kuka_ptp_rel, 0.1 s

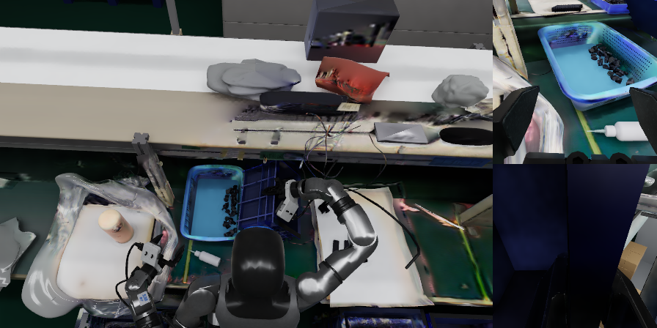R joints -110 -71 87 10 13 -51 36, 296 -28 256, 17 74 -65, 5 65 76, 16. L joints 42 31 59 -32 -51 22 -51, 161 270 151, 88 -39 -28, -38 -92 6, 81. Camera -121 44 1081, 54 0 -84, 3 -100 3

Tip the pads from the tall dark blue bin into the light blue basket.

R: PTP_REL {A1 -1.10, A2 3.41, A3 0.43, A4 -0.12, A5 -0.58, A6 2.18, A7 5.51}
R: GRIP(0.0)
L: GRIP(81.6)
